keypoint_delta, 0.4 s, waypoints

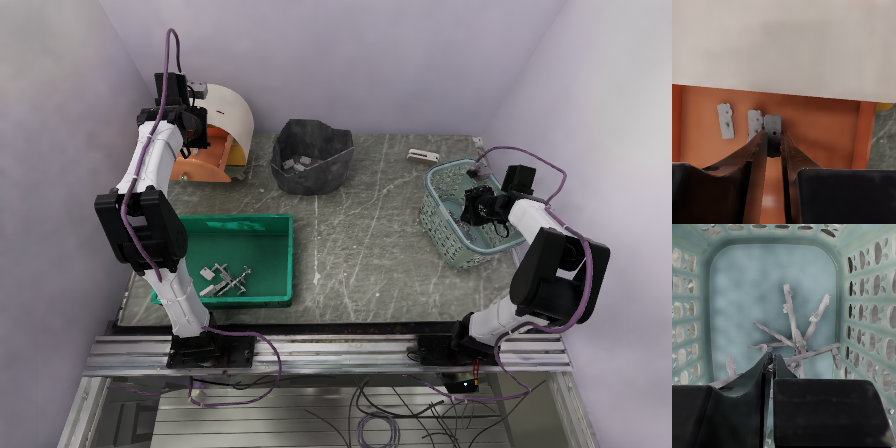R 406 763 490, -23 77 59, 94 1 35, 4. L -346 641 631, -13 72 69, 99 12 5, 13. Camera 852, 3 86 51, 100 -4 0

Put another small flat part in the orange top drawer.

R500499500474500491522500509 L501500500524503502475497499
